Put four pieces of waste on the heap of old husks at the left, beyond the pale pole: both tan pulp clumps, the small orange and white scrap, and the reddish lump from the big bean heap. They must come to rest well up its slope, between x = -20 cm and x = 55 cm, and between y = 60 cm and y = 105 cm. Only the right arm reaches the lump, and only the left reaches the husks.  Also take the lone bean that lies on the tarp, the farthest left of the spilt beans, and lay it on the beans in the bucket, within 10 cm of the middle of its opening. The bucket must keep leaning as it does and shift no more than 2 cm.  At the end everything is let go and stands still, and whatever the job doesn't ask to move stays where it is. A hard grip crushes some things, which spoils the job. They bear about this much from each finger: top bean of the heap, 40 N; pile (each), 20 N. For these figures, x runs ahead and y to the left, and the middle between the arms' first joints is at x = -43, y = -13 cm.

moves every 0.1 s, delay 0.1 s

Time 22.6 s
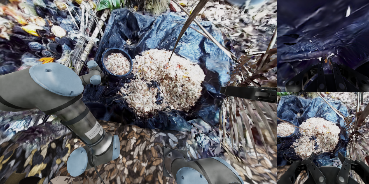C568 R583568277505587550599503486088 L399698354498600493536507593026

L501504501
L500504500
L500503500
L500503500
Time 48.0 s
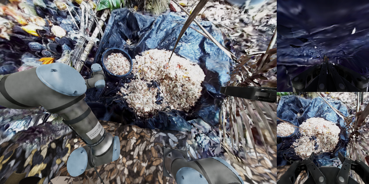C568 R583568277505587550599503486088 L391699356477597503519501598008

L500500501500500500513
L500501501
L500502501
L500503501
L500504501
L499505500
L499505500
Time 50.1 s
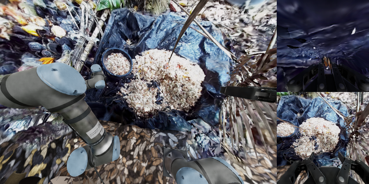C568 R583568277505587550599503486088 L390700357478597506520499598021

L499504499502501499500
L499504499
L500503498
L500503498
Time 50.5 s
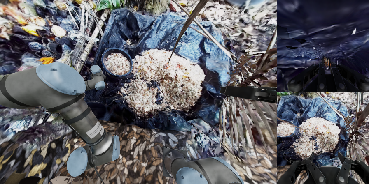C568 R583568277505587550599503486088 L390700357478597508521496598018

L500503498
L500500500
hold
L500499500
L500498500
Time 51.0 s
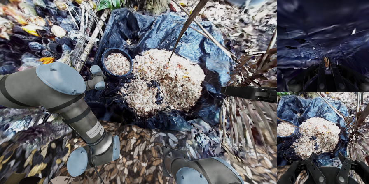C568 R583568277505587550599503486088 L390700357478597509521496598018

hold
hold
hold
hold
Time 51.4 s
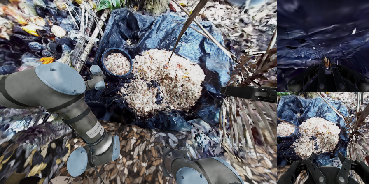C568 R583568277505587550599503486088 L390700357479597508521496598018

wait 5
L500501499
L500502499
L500502499
L500502499
L500502499
L500503499
L500503499
L500502499
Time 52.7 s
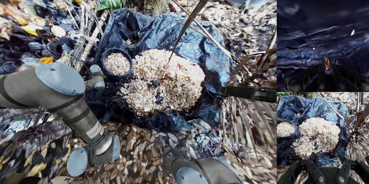C568 R583568277505587550599503486088 L390700357479597508521496598018

hold
hold
hold
hold
L500501500
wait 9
L500501499500500500482
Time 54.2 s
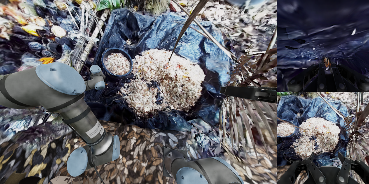C568 R583568277505587550599503486088 L390700357479597508521496598018

L500502499500500500482
L500501499500500500482
L500500500
L500500500500500500487
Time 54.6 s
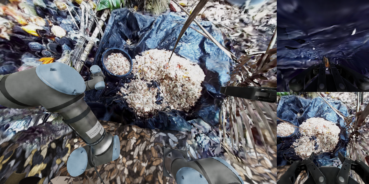C568 R583568277505587550599503486088 L390700357479597509521496598013

L501496500500500500487
L501496501500500500487
L501496501
L501496501
L500496502
L500496502
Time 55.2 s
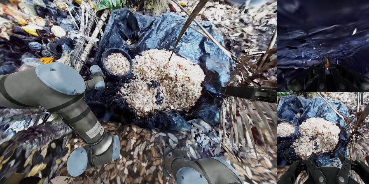C568 R583568277505587550599503486088 L390700357479597508521496598013

L501494502
L501492501
L502490501
L502489500
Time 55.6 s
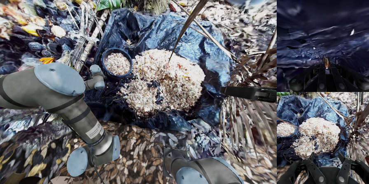C568 R583568277505587550599503486088 L390699357479597508521496598013

L502491499
L501494499
L501497499
hold
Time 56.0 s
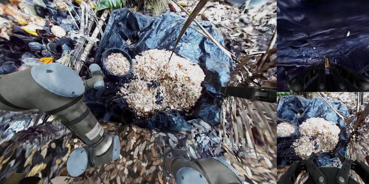C568 R583568277505587550599503486088 L391696357479597509521496598013

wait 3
L502488498
L504476496
L498455488500500499490
L492439481500500498490
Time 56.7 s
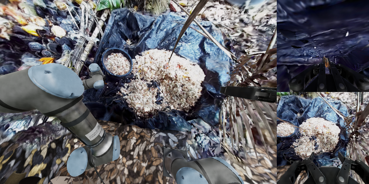C568 R583568277505587550599503486088 L391694357479597508521496598013

L484427473500500497490
L477420467500500496490
L480438473500500497490
L477437471501500496490
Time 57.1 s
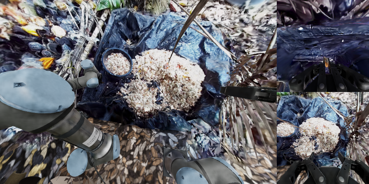C568 R583568277505587550599503486088 L388678351481598508521496598013

L474435469501500496490
L468429466501500496490
L463424463501500495490
L470441471500500496490
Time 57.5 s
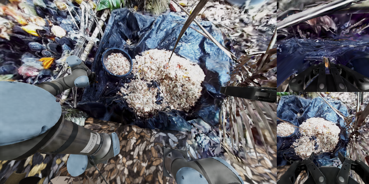C568 R583568277505587550599503486088 L382662344484598509521495598013

L466441470500500496490
L463440470500500496490
L455435468501500496490
L449431466501500496490
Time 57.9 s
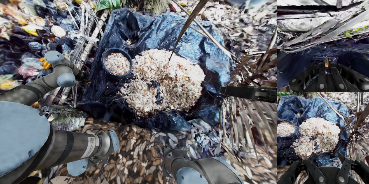C568 R583568277505587550599503486088 L374647336487599509520494598013

L459446473501500497490
L457445472501500496490
L455443471500500496490
L449438469500500496490
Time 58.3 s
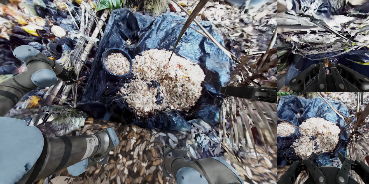C568 R583568277505587550599503486088 L363633329490599509520493598013

L445433466500500496490
L456447473501500497490
L455445472501500496490
L454443471501500496490
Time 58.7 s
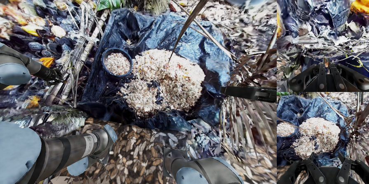C568 R583568277505587550599503486088 L352618321494599509520492598013

L449438468501500496490
L445433466501500496490
L457447473501500497490
L459450475501500497490
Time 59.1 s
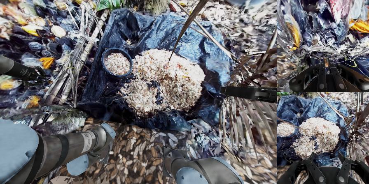C568 R583568277505587550599503486088 L340605314497599510520491598013

L462453476500500497490
L466459479
L470465482500500497490
L478475487
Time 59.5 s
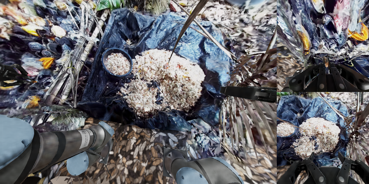C568 R583568277505587550599503486088 L331593308499600510520490598013

L486484492
L492491496
L495496498
L497498499
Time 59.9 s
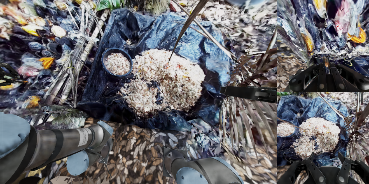C568 R583568277505587550599503486088 L328589305501599510519490598013

L498499500
hold
hold
hold
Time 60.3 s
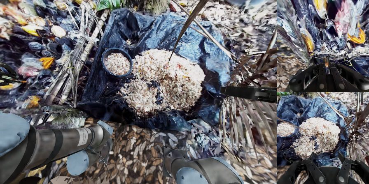C568 R583568277505587550599503486088 L327588305501599510519490598013

hold
L485508502501500500490
L448527503504500499490
L399554500508500498490
L406550499507500499490
L377569490510500499490
L406554489508500499490
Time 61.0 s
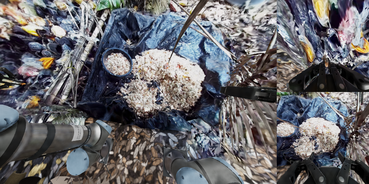C568 R583568277505587550599503486088 L310597306502599515519485597013

L395563480509500500490
L409557478508500500490
L431544482506500500490
L455530487504500500490
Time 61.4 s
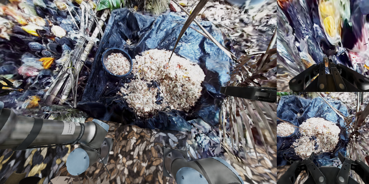C568 R583568277505587550599503486088 L286611302503598522519478596013

L475517492
L488508496
L494503498
L497501499
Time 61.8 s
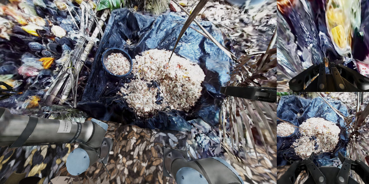C568 R583568277505587550599503486088 L277617299503597524519476595013

hold
hold
hold
hold
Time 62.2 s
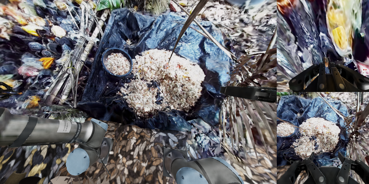C568 R583568277505587550599503486088 L277617299503597524519475595013

hold
L501500500500500500528
L501500500500500500528
L502489498499501500528
L503479495499501500528
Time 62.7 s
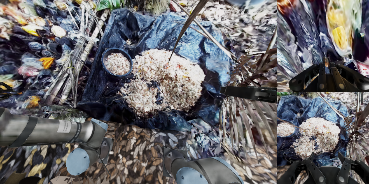C568 R583568277505587550599503486088 L277617299503597524519475595018

L515465491497505501517
L527454488496509503500
L543450486493514504500
L556448486492518505500
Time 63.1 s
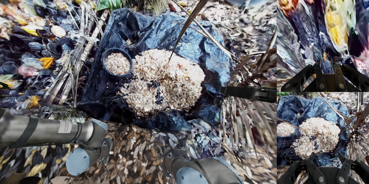C568 R583568277505587550599503486088 L280611297503597522523478595041

L564449485490521505500
L570451485489523505500
L572452484489523505500
L574452484489524505500
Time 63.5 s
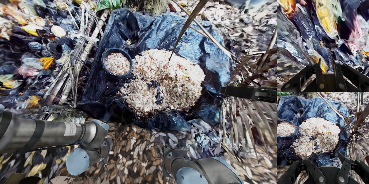C568 R583568277505587550599503486088 L294598294502599514539486591041

L573453485489524505500
L573453485489523505500
L567457486489521504500
L561461487490520504500
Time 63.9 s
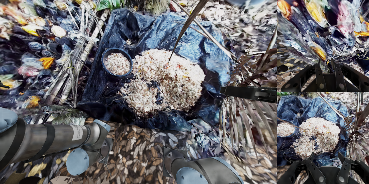C568 R583568277505587550599503486087 L311586291499600505556496583041

L549469489492516503500
L539475491494513503500
L526483494496509502500
L516489496497505501500
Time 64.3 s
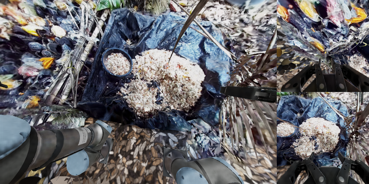C568 R583568277505587550599503486087 L324578288497600498567503574041

L509494498498503501500
L505497499
L502498500
hold
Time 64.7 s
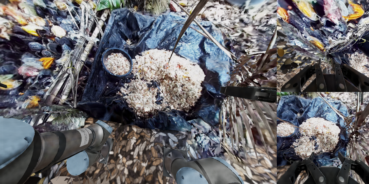C568 R583568277505587550599503486087 L327576288496600496570505572041

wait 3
L502503504
L507513515
L516528533
L529548553501500499500
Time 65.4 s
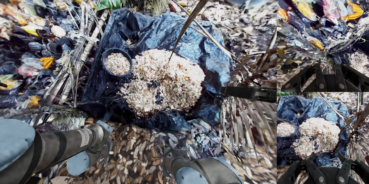C568 R583568277505587550599503486087 L328577289495600496570506571041

L546568574
L568587590
L560573573
L581586578
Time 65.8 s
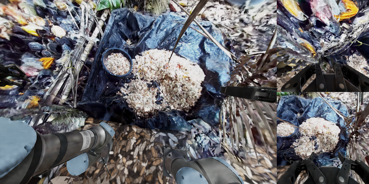C568 R583568277505587550599503486087 L337590305496600497570505571041

L563565555
L588582562500501499500
L570564545
L601584550
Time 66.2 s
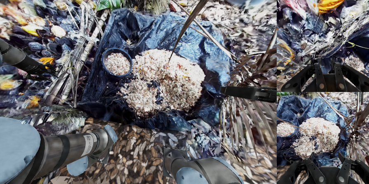C568 R583568277505587550599503486087 L354608321496600497570505571041

L581566536
L613585536
L589567525
L621585520499500499500
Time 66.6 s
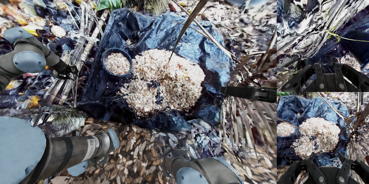C568 R583568277505587550599503486087 L376625332496600497571504570041

L595566511
L625583501
L597565496
L623580482499501500500
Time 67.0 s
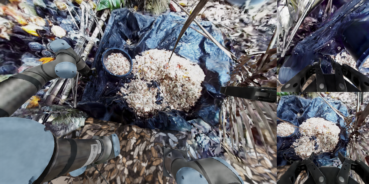C568 R583568277505587550599503486087 L401643336497600497571504570041

L594561482
L616574466
L588556470
L604567452
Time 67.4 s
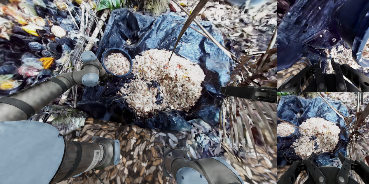C568 R583568277505587550599503486087 L427659332496600497572505570041

L578551460
L590559444499500500500
L594561430498501501500
L575550440
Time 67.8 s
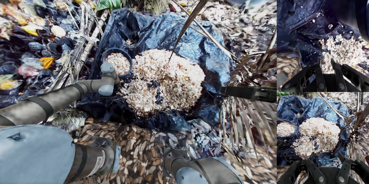C568 R583568277505587550599503486087 L449673323496600497572505570041

L573549432
L564545432
L555540435
L542532445
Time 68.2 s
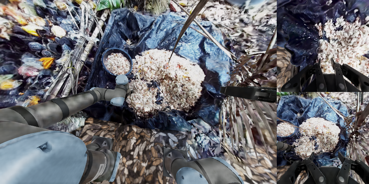C568 R583568277505587550599503486087 L468685307495600496572506569041

L528521461
L516513476
L508507486
L503504493
